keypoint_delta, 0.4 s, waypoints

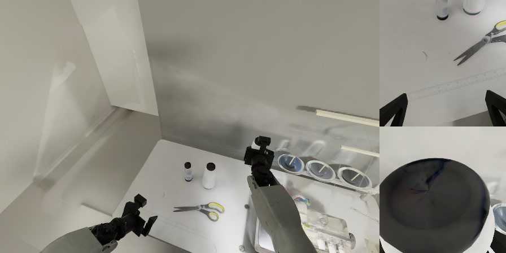R 287 669 519, 26 36 90, 96 1 -28, 62. L -197 803 301, 42 67 61, 82 1 -57, 88. Base. Camera 975, -2 71 71, 100 2 0

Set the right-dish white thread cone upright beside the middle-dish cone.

R415601468525503488447502516 L500500500503500498496500503 B500500500
